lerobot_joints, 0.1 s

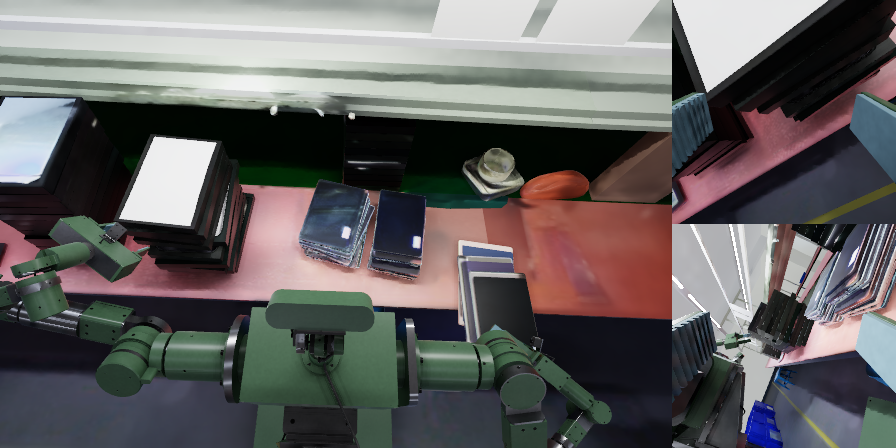R joints 45 -78 -29 -110 140 99 -20, 106 -454 196, 61 78 10, 36 -16 -92, 86. L joints -50 13 -24 -141 -125 111 -34, 259 477 357, 55 0 -83, -50 -80 -33, 86. Camera -100 -15 1176, 46 0 -89, 3 -100 2
{"right_j1.pos": 45.0, "right_j2.pos": -78.2, "right_j3.pos": -29.2, "right_j4.pos": -109.8, "right_j5.pos": 139.9, "right_j6.pos": 99.0, "right_j7.pos": -19.7, "right_grip.pos": 99, "left_j1.pos": -49.9, "left_j2.pos": 12.8, "left_j3.pos": -24.1, "left_j4.pos": -141.0, "left_j5.pos": -125.1, "left_j6.pos": 110.9, "left_j7.pos": -34.2, "left_grip.pos": 100}

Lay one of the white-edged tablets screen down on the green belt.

{"right_j1.pos": 43.8, "right_j2.pos": -79.1, "right_j3.pos": -28.4, "right_j4.pos": -109.8, "right_j5.pos": 140.5, "right_j6.pos": 98.7, "right_j7.pos": -20.6, "right_grip.pos": 99, "left_j1.pos": -49.9, "left_j2.pos": 12.8, "left_j3.pos": -24.1, "left_j4.pos": -141.0, "left_j5.pos": -125.1, "left_j6.pos": 110.9, "left_j7.pos": -34.2, "left_grip.pos": 100}
